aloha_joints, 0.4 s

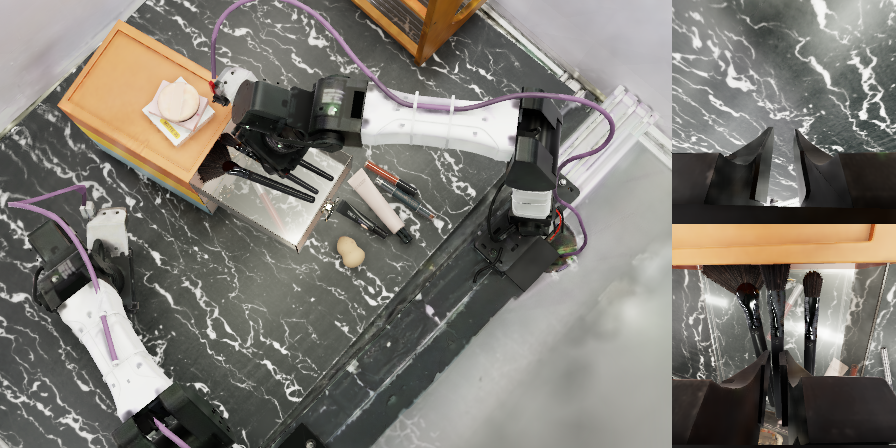R joints 37 104 99 -54 1 26, 343 -39 188, 44 29 -85, 22 -95 -21, 11. L joints -6 111 91 -63 5 34, 368 271 90, 12 -10 -99, -65 -76 0, 20. Camera 46 119 1264, 14 -15 -98, -71 -70 0
[-0.104, 1.938, 1.589, -1.099, 0.094, 0.586, 0.22, 0.639, 1.815, 1.729, -0.935, 0.017, 0.456, 0.12]

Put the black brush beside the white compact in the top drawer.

[-0.104, 1.938, 1.589, -1.099, 0.094, 0.586, 0.21, 0.639, 1.815, 1.729, -0.935, 0.017, 0.456, 0.29]
